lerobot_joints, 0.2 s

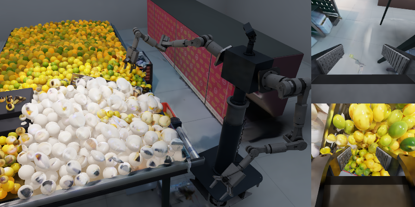R joints -80 36 127 -84 53 112 -33, 571 -718 197, 26 -17 -95, 36 -90 26, 58. L joints 88 95 -78 -89 16 41 -40, 537 436 -95, 76 -1 -66, 1 -100 2, 81. Torso joints 152. Base. Head -37 34. Camera 1270 1063 1150, -39 -73 -56, -88 48 0
{"right_j1.pos": -79.7, "right_j2.pos": 36.2, "right_j3.pos": 127.4, "right_j4.pos": -84.2, "right_j5.pos": 52.8, "right_j6.pos": 112.0, "right_j7.pos": -32.8, "right_grip.pos": 71, "left_j1.pos": 88.1, "left_j2.pos": 95.4, "left_j3.pos": -78.2, "left_j4.pos": -89.2, "left_j5.pos": 16.1, "left_j6.pos": 41.2, "left_j7.pos": -40.5, "left_grip.pos": 100, "t1.pos": 151.8, "forward.pos": 0.0, "left.pos": 0.0, "turn_left.pos": 0.0, "pan.pos": -37.2, "tilt.pos": 34.4}

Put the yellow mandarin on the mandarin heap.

{"right_j1.pos": -73.0, "right_j2.pos": 36.2, "right_j3.pos": 122.2, "right_j4.pos": -87.2, "right_j5.pos": 53.9, "right_j6.pos": 117.0, "right_j7.pos": -29.7, "right_grip.pos": 75, "left_j1.pos": 88.1, "left_j2.pos": 95.4, "left_j3.pos": -78.2, "left_j4.pos": -89.2, "left_j5.pos": 16.1, "left_j6.pos": 41.2, "left_j7.pos": -40.5, "left_grip.pos": 100, "t1.pos": 151.8, "forward.pos": 0.0, "left.pos": 0.0, "turn_left.pos": 0.0, "pan.pos": -37.2, "tilt.pos": 34.4}
